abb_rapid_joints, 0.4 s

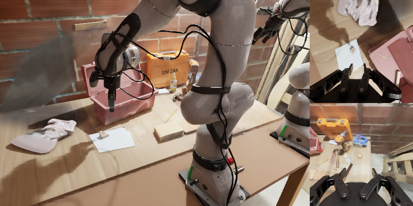R joints -5 -62 -6 -159 -1 124 -9, 353 -337 384, 48 1 -87, -1 -100 -1, 90. L joints -2 -2 28 -140 5 143 -48, 448 504 142, 6 8 -99, 93 -36 3, 41. Camera -408 725 633, 78 -41 -48, -47 -88 0
T_ROB_R: MoveAbsJ [-4.7,-62.5,-6.2,-158.7,-0.7,124.3,-8.7], vmax, fine, tool0;
T_ROB_R: g_MoveTo 89.6;
T_ROB_L: MoveAbsJ [-2.4,-1.5,28.3,-140.2,5.3,143.2,-47.7], vmax, fine, tool0;
T_ROB_L: g_MoveTo 41.4;

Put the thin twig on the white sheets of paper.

T_ROB_L: MoveAbsJ [-4.5,7.8,24.4,-125.2,-1.7,132.8,-91.5], vmax, fine, tool0;
T_ROB_L: g_MoveTo 41.3;
